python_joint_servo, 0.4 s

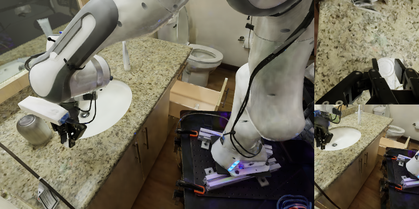R joints 1 13 -1 -124 36 142 82, -63 597 92, -36 17 -92, 35 93 3, 32. Camera -356 276 608, 68 4 -73, 6 -100 0
arm.servo_j([0.018, 0.223, -0.011, -2.167, 0.632, 2.478, 1.424])
arm.gripper.move(0.032)

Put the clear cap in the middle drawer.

arm.servo_j([-0.214, 0.213, -0.087, -2.226, 0.471, 2.531, 1.238])
arm.gripper.move(0.000)
